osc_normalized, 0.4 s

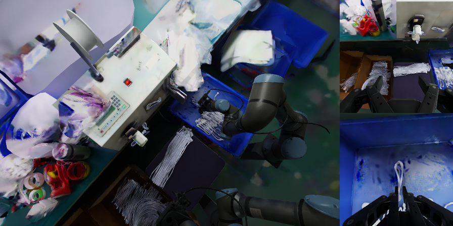R 536 -247 -236, 38 0 -93, 0 -100 0, 14. L 375 330 327, 49 0 -87, 1 -100 1, 87. Camera 477 189 1147, 14 -18 -97, -77 -64 0

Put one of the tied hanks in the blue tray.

[-0.004, 0.001, -0.043, 0.000, 0.000, 0.000, 1.00, 0.000, 0.000, 0.000, 0.000, 0.000, 0.000, -0.99]
